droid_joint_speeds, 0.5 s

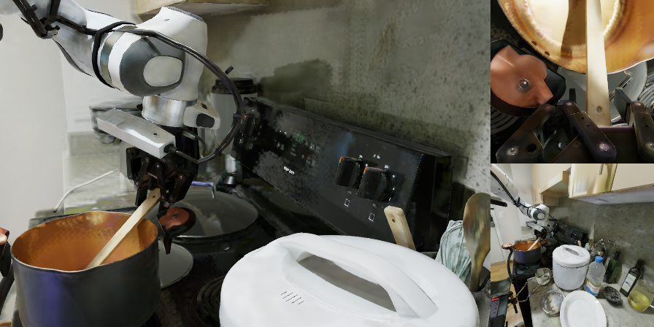R joints 25 20 14 -101 11 119 -8, 468 432 198, -18 18 -97, -62 75 25, 50. Camera 369 -399 494, 31 92 -25, 95 -32 0

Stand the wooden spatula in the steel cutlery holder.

[0.02, 0.00, -0.02, 0.00, 0.01, 0.00, 0.00, 0.43]
